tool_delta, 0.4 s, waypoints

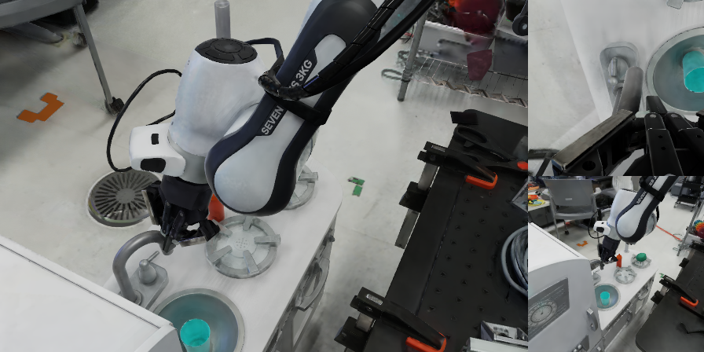R -144 681 447, -29 94 -14, 79 16 -59, 0. Camera 820, 0 76 65, 100 0 0

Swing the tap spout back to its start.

R496488501502497501500
